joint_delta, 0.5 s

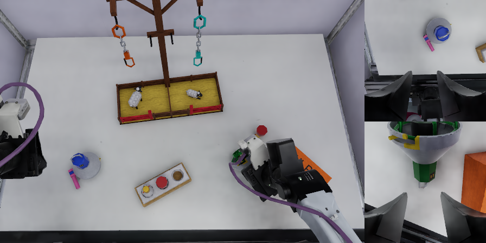R joints 12 68 39 -41 -6 -23, 212 -255 66, 32 18 -93, 60 -80 5, 55. L joints 5 68 79 -72 3 4, 229 327 247, 48 0 -88, 1 -100 1, 41. Camera 68 -35 899, 37 2 -93, 0 -100 -2

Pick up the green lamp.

R500491499520500499501 L500500500500500500501
